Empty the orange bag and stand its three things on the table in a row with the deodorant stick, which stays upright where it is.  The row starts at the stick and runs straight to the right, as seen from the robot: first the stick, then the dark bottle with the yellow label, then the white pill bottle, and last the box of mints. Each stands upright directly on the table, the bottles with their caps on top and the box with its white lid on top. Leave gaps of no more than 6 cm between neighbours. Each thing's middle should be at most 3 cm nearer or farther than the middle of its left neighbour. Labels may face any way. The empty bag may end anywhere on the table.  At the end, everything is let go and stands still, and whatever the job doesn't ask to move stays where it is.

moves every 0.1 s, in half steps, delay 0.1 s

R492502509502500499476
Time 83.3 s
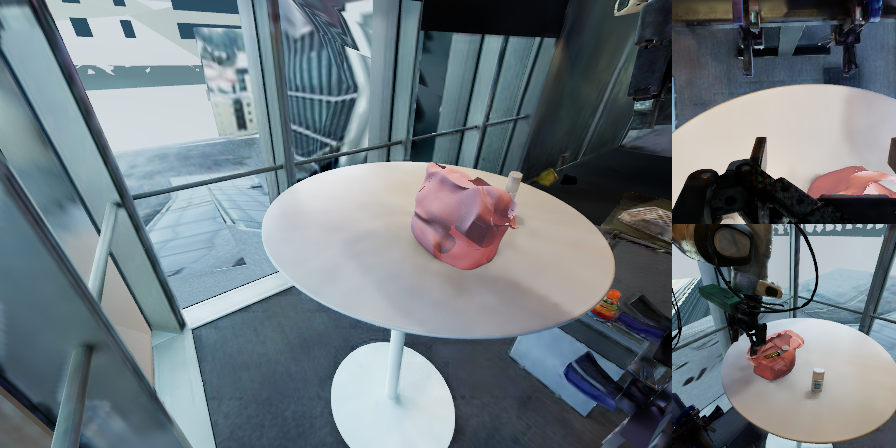C531 R615529352506597478413495451088e661422266

R482504518502500501476
R461510543507498502460
R438514565511498503466
R412520594514498504460
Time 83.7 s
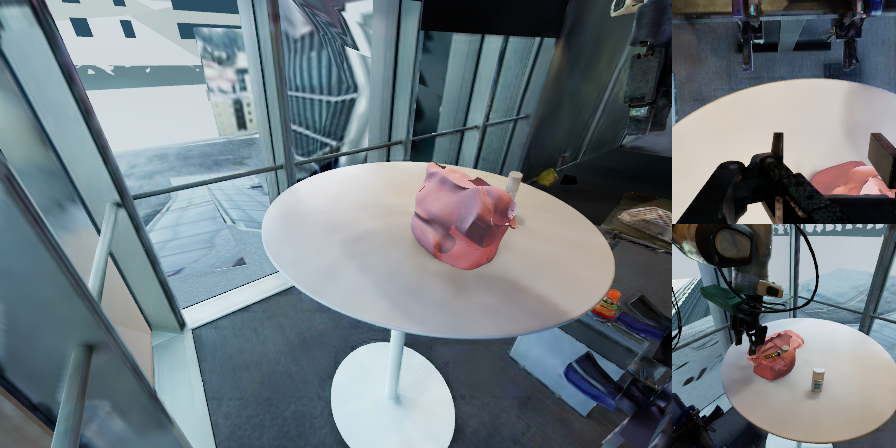C531 R612530355505598481413495450055e659422269

R391526615516498504462
R379530629518500505460
R374534635518500505465
R386532625516500504476
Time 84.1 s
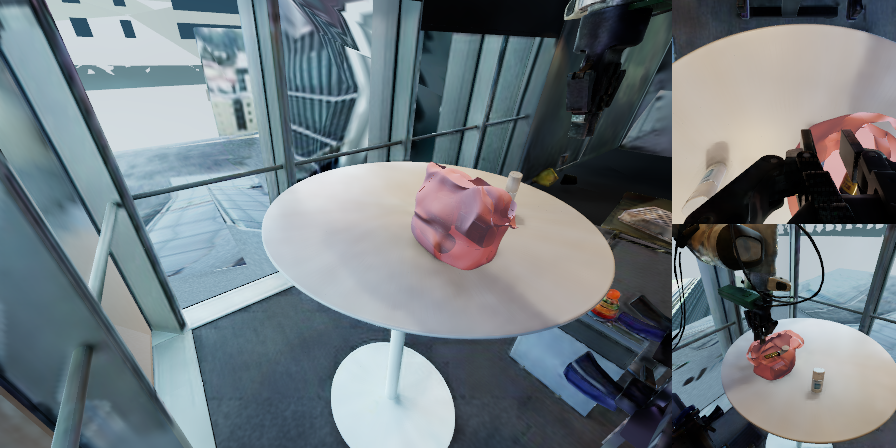C531 R597533371502600491415498448015e652423279

R397528613513500502486
R423520591511502501495
R442512570509502501500
R467504548506502500500
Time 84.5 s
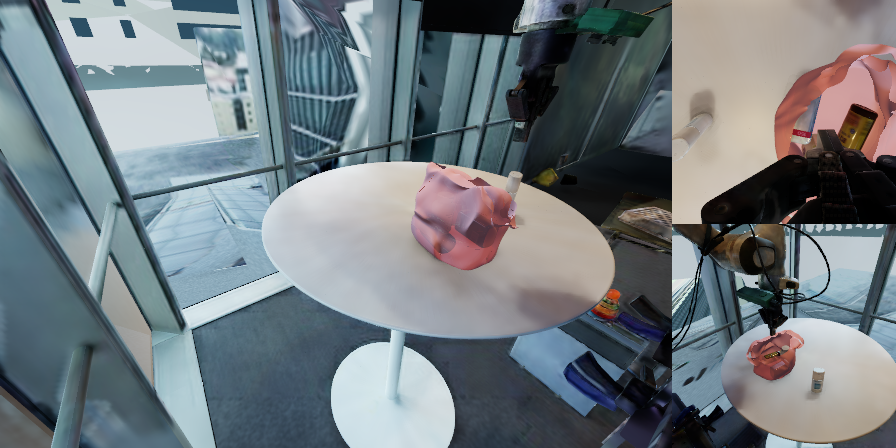C531 R584537383500600497415498447001e644426290

R480498531
R489494520
R492494515
R493496512
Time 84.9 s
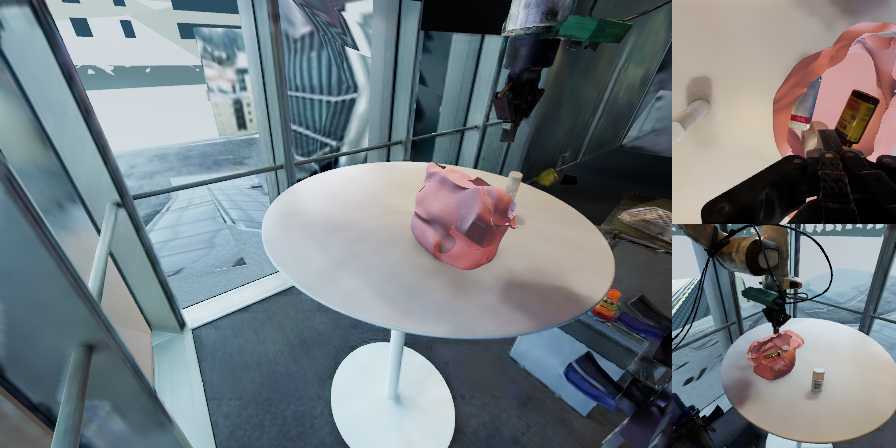C531 R583537386500600497415498447001e642427293

R493496511
R495498510
R496500507
R499502504
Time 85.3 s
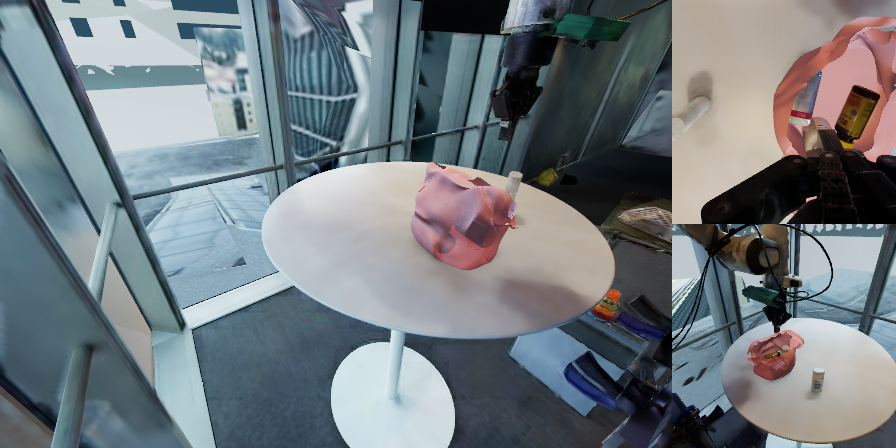C531 R582537387500600498415499448001e642427293

hold
hold
hold
hold
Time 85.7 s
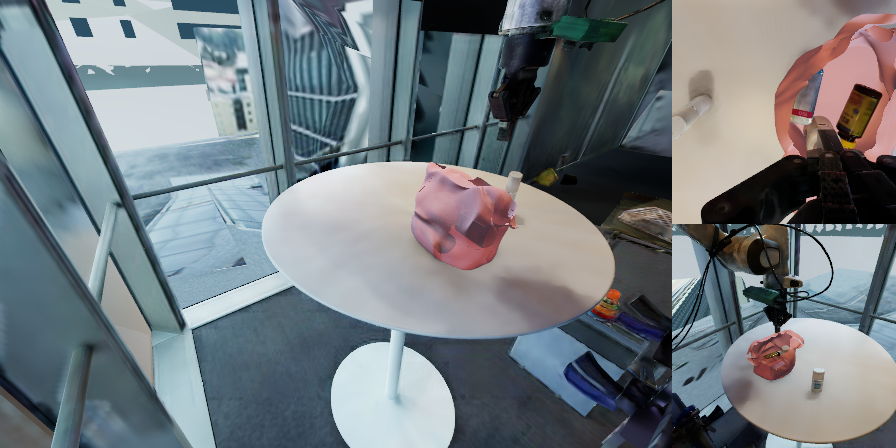C531 R582537387501600499415500448001e641428294

hold
R498506499502504499500
R495516497502508501500
R487538498507518502500
R480560496510526505500
R479588492514532506500
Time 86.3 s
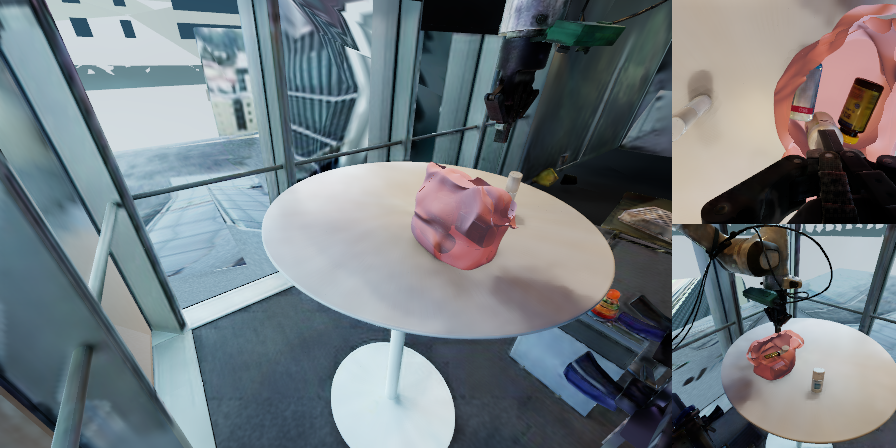C531 R580540388499600502411500455001e640428295

R478606490517536507500
R484616490517530507500
R489620493517524507500
R495610497516516505516
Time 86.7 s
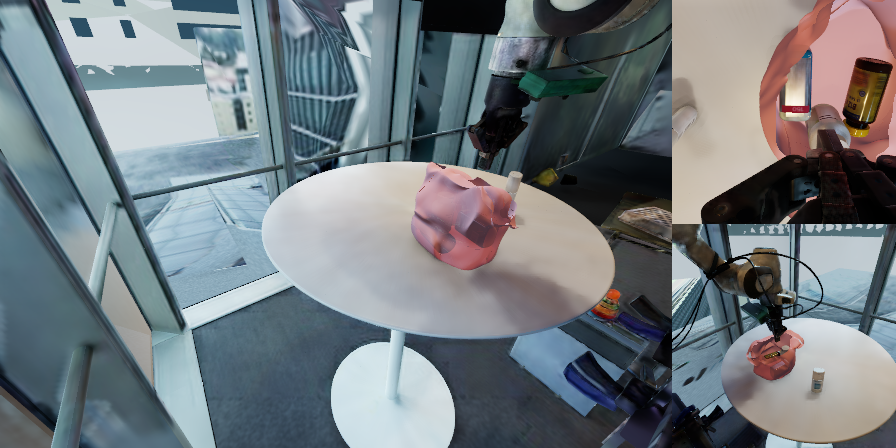C531 R575556388497599511405500469001e636431298

R501602502516510505516
R498580507514504504532
R495562510512502505522
R486536515509502503537
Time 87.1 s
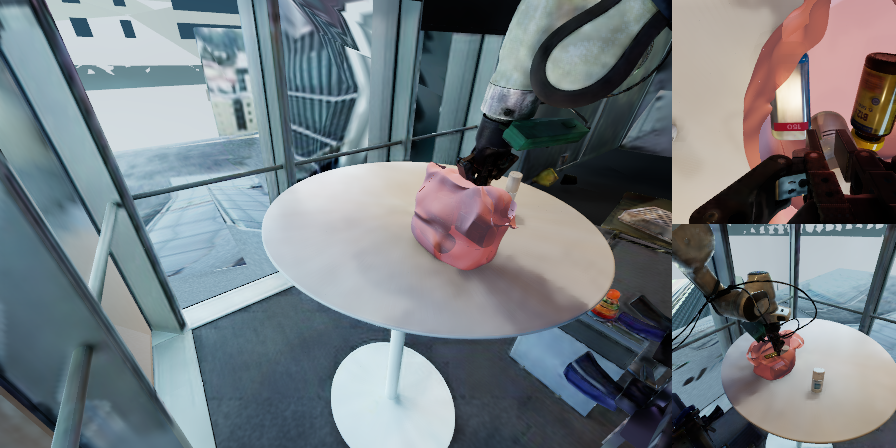C531 R574569389495598517404500472020e632434303

R481518519509502501531
R475502522506502500533
R470496526506502500523
R475494527504502501514
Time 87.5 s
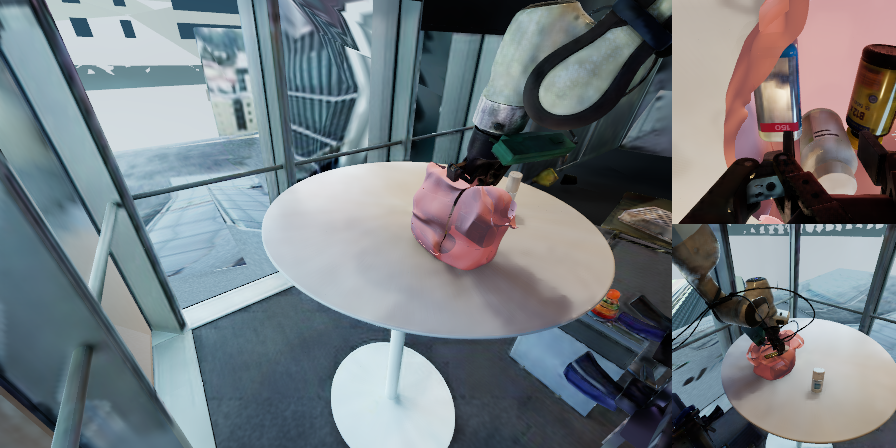C531 R570572390494598521404500472056e629437305

R480498525504500501505
R489500520
R496502516
R501502510
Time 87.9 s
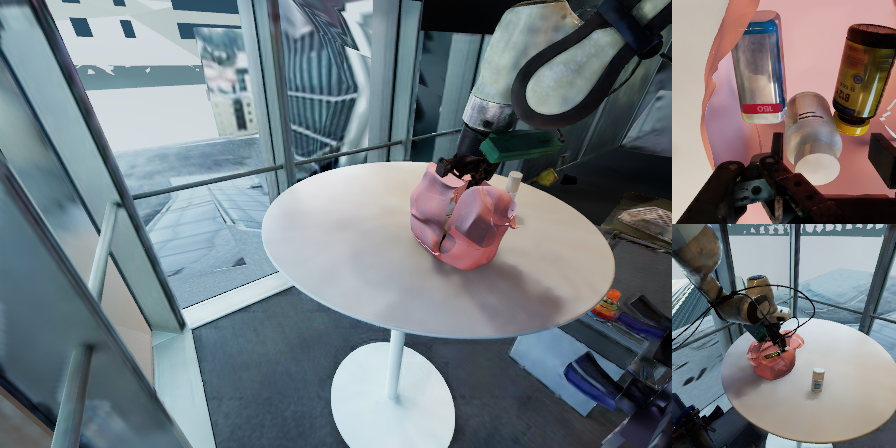C531 R565571393492597523404499472066e627438306

R504502507
R506502506
R507502504
R507502504
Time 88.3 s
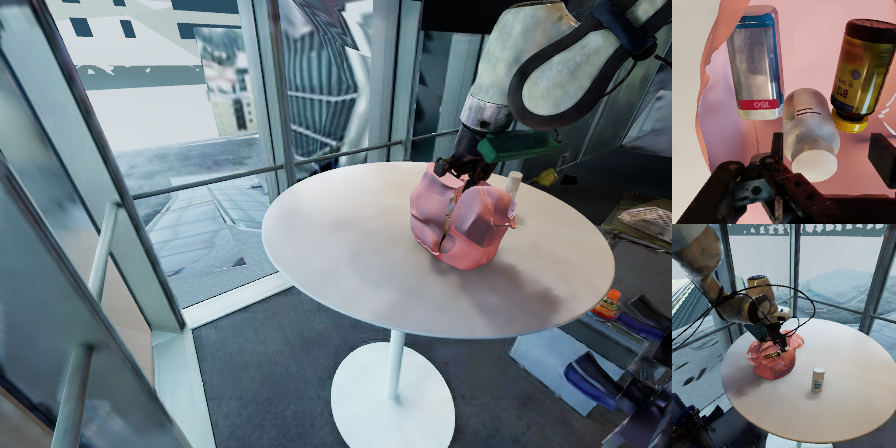C531 R565572394492597523404499472066e627438307

R507502504
R505500503
hold
hold
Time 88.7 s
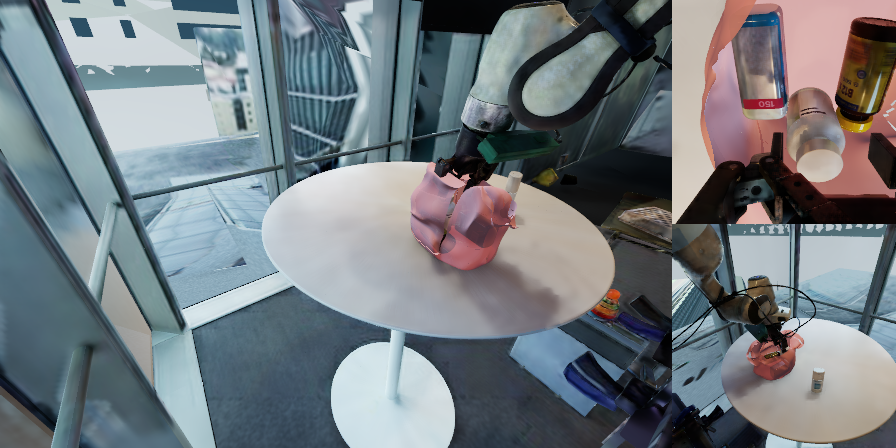C531 R566572394493597523404500472066e626439307

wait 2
R501502502
R499502504
R497506511
R496510516
R494514523
R494518529499502498500
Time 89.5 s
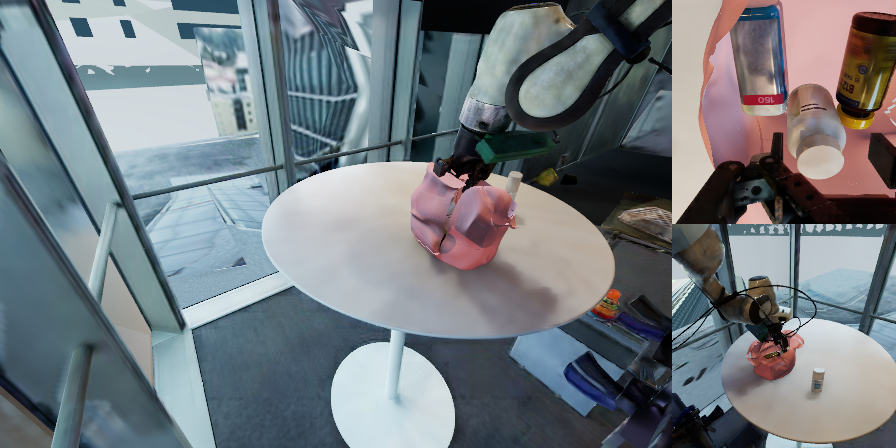C531 R565572396493597524404500472066e626439307

R492518530
R494516529
R494514523
R497510518
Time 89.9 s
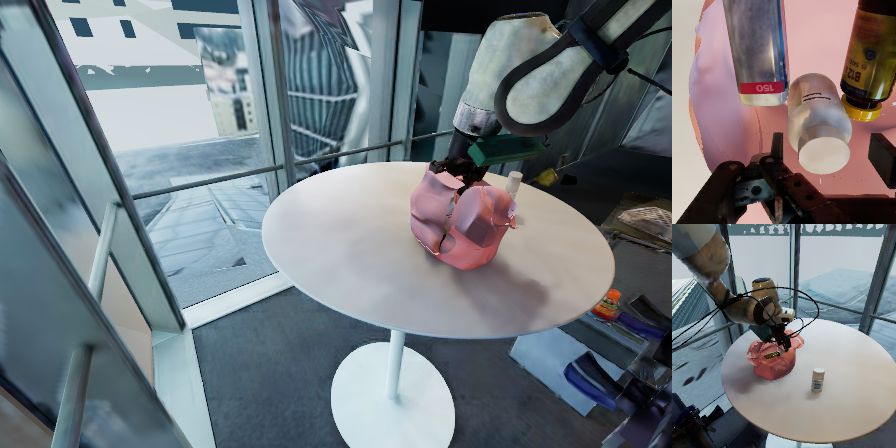C531 R564575400494597524404501473066e624442310

R499506511
R502502506
hold
hold
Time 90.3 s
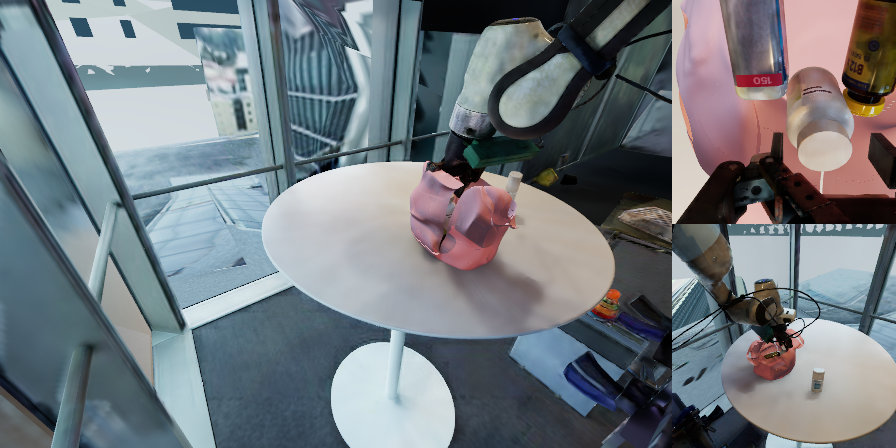C531 R564576401494597525404501473066e623443311

R502500499496500501460
R502500499498500501460
R499500496499500502460
R496500495499500502460
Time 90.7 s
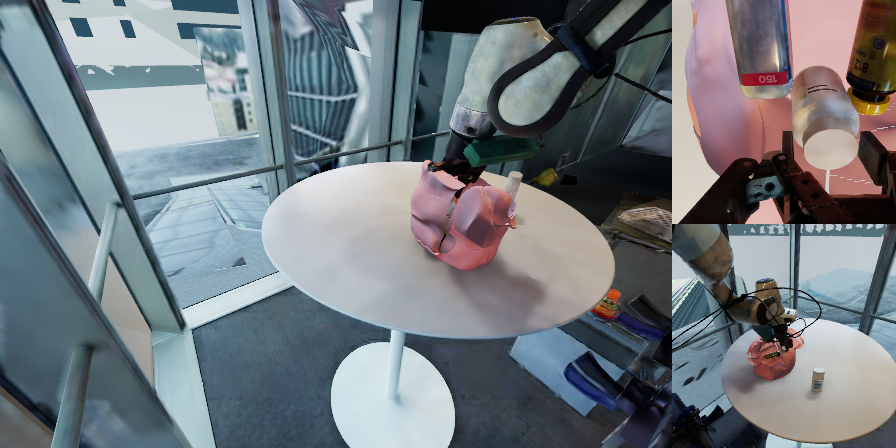C531 R564575402495597524403501474047e623443311

R496500495499498502460
R496500495499500502462
R497500497498498501462
R499500496498498501462
